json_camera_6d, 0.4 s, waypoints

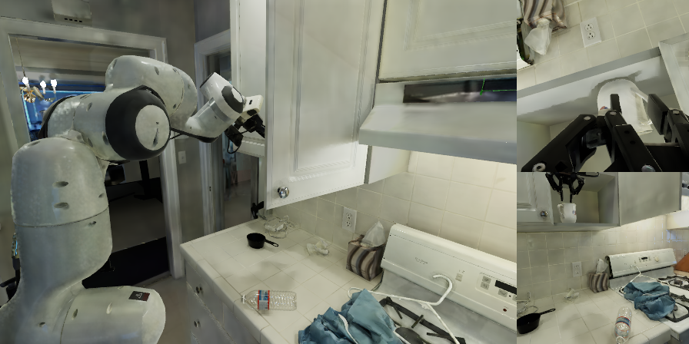R 69 -111 986, 67 51 53, -36 -41 84, 28. Camera 698, 0 -97 -26
{"arm": {"position": [0.069, -0.111, 0.986], "rotation": [-0.646, 0.758, 0.090, -0.359, -0.406, 0.840], "gripper": 0.028}}

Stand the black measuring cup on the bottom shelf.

{"arm": {"position": [0.019, -0.026, 1.007], "rotation": [-0.627, 0.748, 0.217, -0.295, -0.486, 0.823], "gripper": 0.028}}
